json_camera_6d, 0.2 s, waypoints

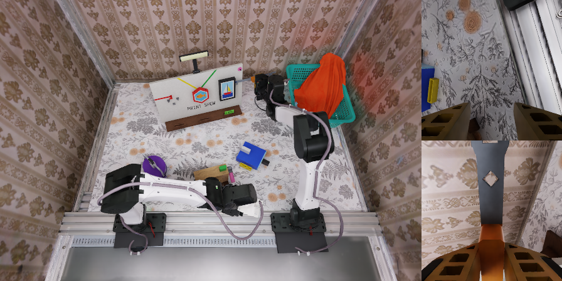R 209 -277 1052, -25 -68 69, 7 70 71, 18. L 116 222 856, 46 24 85, -25 96 -13, 38. Camera 949, -3 -49 -87
{"right": {"position": [0.209, -0.277, 1.052], "rotation": [0.966, -0.226, 0.122, 0.075, 0.701, 0.709], "gripper": 0.018}, "left": {"position": [0.116, 0.222, 0.856], "rotation": [0.850, 0.152, -0.504, -0.251, 0.958, -0.135], "gripper": 0.038}}

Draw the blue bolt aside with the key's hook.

{"right": {"position": [0.209, -0.292, 1.044], "rotation": [0.968, -0.227, 0.104, 0.073, 0.658, 0.749], "gripper": 0.004}, "left": {"position": [0.116, 0.222, 0.855], "rotation": [0.850, 0.152, -0.504, -0.251, 0.958, -0.135], "gripper": 0.038}}
